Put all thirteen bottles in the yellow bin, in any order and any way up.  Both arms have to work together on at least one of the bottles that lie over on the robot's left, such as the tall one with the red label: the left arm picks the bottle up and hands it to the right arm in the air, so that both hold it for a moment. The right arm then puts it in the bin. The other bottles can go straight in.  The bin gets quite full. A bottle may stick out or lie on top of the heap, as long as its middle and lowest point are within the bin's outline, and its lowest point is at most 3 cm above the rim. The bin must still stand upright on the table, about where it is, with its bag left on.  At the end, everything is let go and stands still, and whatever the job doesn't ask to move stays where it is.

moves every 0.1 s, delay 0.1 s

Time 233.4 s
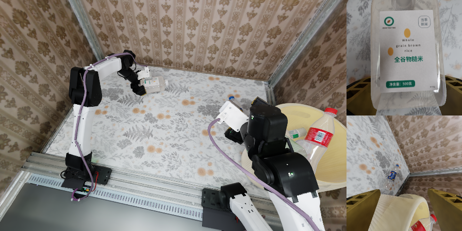C558 R558611323517547586547419535093 L460677412549587509517500402084

R490500519512496491500 L515467474500507500490
R489500519513496491500 L517473470499508500490
R487501519514495491500 L518478467498509500490
R482508520514492490500 L520477463498510500490
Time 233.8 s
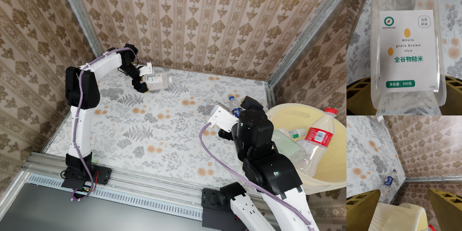C558 R553614328513538591537413531093 L466667407551586509512503401084

R481508520514492489500 L524475458499511499490
R480505521515492489500 L525475457499511499490
R479504520516492489500 L524476457499511499490
R479503519517492490500 L523477459499511499490
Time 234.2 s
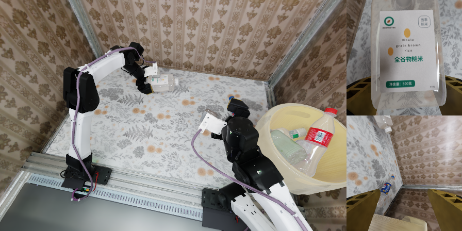C558 R547621332506530595525407527093 L475659398552585506502506400084

R479503519517492490500 L522479459499510499490
R478503518516492490500 L521480459499510499490
R476504519516491490500 L522480459499510499490
R474507518515490490500 L522480459499510499490
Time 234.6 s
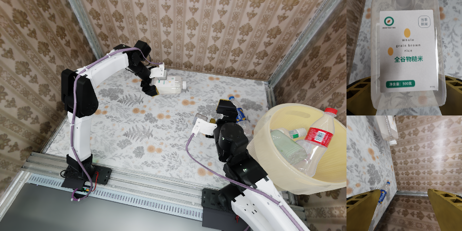C558 R541625337500519598514403519093 L484652389554584503492509401084

R474507516515490490500 L522480460499510499490
R471506515516488490500 L519481462500509499490
R471503514517487491500 L516481467500507498490
R473502512517488492500 L512482472500506498490
